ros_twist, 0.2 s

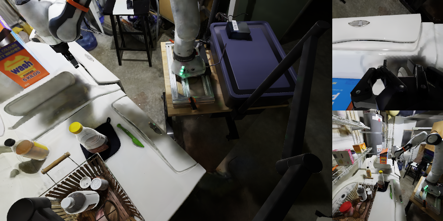R 601 43 106, 3 -8 -100, -63 77 -8, 55. Camera 166 703 763, -4 -45 -89, -100 9 0

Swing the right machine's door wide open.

twist: {linear: {x: -0.015, y: -0.074, z: -0.103}, angular: {x: 0.12, y: 0.11, z: 0.00}}
gripper: {position: 0.014}
